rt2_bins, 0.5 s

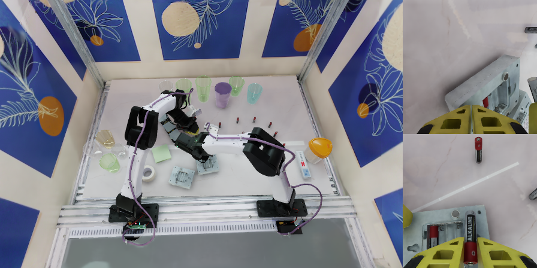R 302 -15 64, 66 -25 -71, -43 -90 -8, 9. L 364 43 39, -30 -59 -75, -41 -63 66, 0. Camera -203 24 971, 52 -1 -86, -3 -100 -1

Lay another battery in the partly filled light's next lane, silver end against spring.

0 126 136 123 118 118 134 255 128 128 128 128 128 128 255
